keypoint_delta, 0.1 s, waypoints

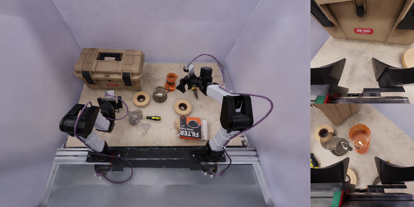R 183 737 563, -68 45 58, 65 2 76, 88. L -299 802 467, -22 22 95, 97 14 19, 88. Camera 854, 0 88 48, 100 -1 0

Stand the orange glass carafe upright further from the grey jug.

R497495505496496492489495498
